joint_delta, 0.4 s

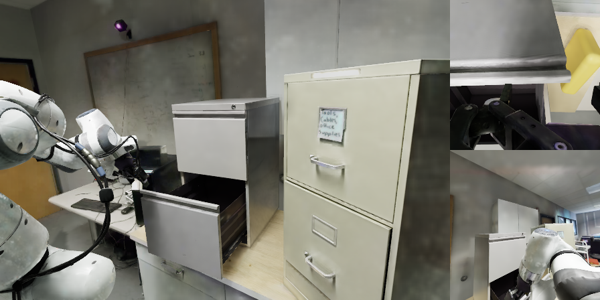R joints 23 -29 13 -144 -14 138 44, 418 256 385, 47 1 -88, -1 100 0, 83. Camera -165 -571 738, 80 55 -24, 56 -83 -5

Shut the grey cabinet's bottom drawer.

R504410449362493584429501
